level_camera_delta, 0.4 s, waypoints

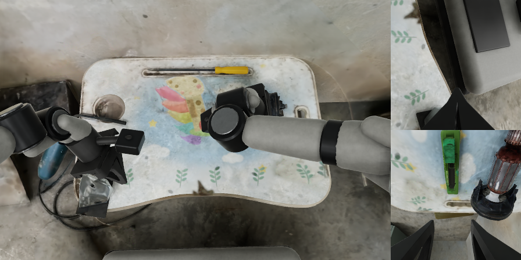R 162 786 313, 46 89 3, -8 1 100, 40. L -134 762 182, 48 77 -43, -20 -38 -90, 0. Camera 894, 2 94 35, 100 -2 0

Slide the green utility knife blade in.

R519473506500501500502 L500500500
